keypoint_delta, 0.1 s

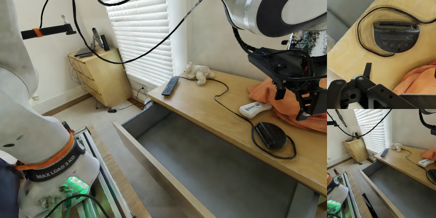R 325 284 297, 15 99 0, 4 -1 100, 88. Camera 420, -8 62 78, 99 13 0

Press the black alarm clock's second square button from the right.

R486486498495500493499502502
